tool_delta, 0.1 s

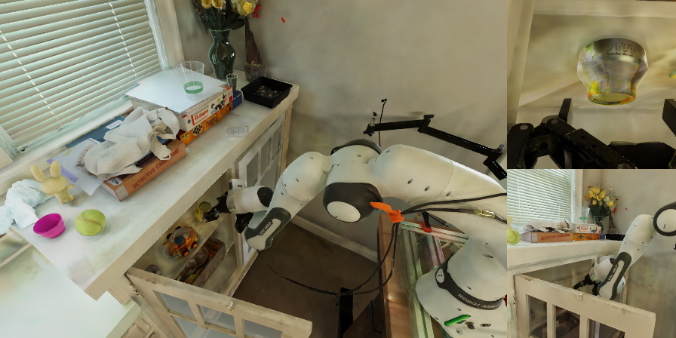R -180 853 654, -65 66 38, -49 1 -87, 88. Camera 932, 0 69 72, 100 0 0

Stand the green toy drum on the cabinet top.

R500500501499500500500
